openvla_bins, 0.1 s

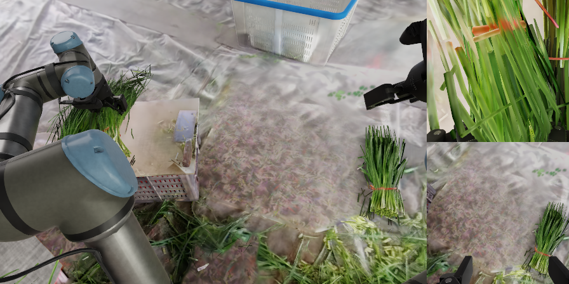R 377 -86 565, 6 14 99, 99 -16 -4, 88. L -358 -91 951, 11 59 80, -99 2 12, 65. Camera 1046, -11 -59 -80

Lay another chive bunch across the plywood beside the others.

128 128 128 128 128 128 255 128 129 129 128 128 128 75
